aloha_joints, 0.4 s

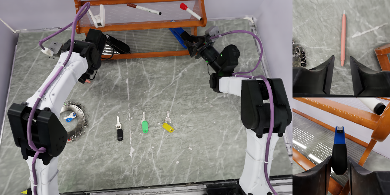R joints 0 144 81 66 -34 -4, 617 -217 72, 83 56 5, 55 -83 11, 33. L joints -17 140 123 -69 -45 -83, 490 248 68, 26 66 -71, 92 -39 -1, 36. Camera 147 -5 748, 31 -1 -95, -7 -100 -1
[-0.302, 2.439, 2.140, -1.204, -0.789, -1.445, 0.40, -0.006, 2.515, 1.417, 1.148, -0.599, -0.078, 0.37]

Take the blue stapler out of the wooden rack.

[-0.302, 2.439, 2.140, -1.204, -0.789, -1.445, 0.40, 0.038, 2.443, 1.336, 1.235, -0.441, -0.047, 0.00]
